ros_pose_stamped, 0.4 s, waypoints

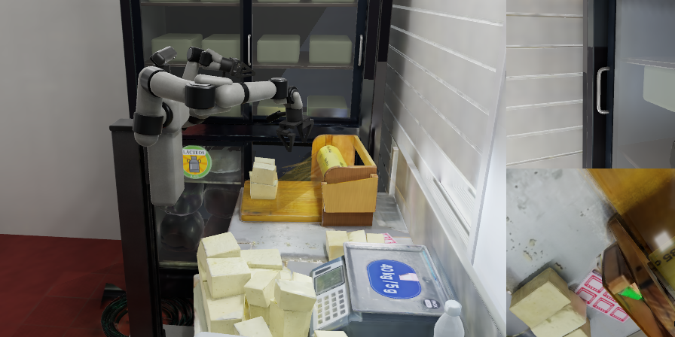R 462 -31 323, 10 9 -99, 53 84 13, 89. L 245 435 494, 90 33 -29, -35 94 -1, 89. Camera 498 -1750 857, -10 93 -34, 99 11 0
right_pose: {position: {x: 0.4616, y: -0.0314, z: 0.3232}, orientation: {x: 0.278, y: 0.958, z: 0.056, w: 0.036}}
right_gripper: {position: 0.0890}
left_pose: {position: {x: 0.2451, y: 0.4347, z: 0.4936}, orientation: {x: -0.144, y: 0.790, z: 0.103, w: 0.586}}
left_gripper: {position: 0.0891}

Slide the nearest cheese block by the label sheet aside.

right_pose: {position: {x: 0.5647, y: -0.1020, z: 0.2369}, orientation: {x: 0.394, y: 0.916, z: 0.062, w: 0.039}}
right_gripper: {position: 0.0900}
left_pose: {position: {x: 0.2444, y: 0.4367, z: 0.4935}, orientation: {x: -0.144, y: 0.790, z: 0.103, w: 0.587}}
left_gripper: {position: 0.0890}
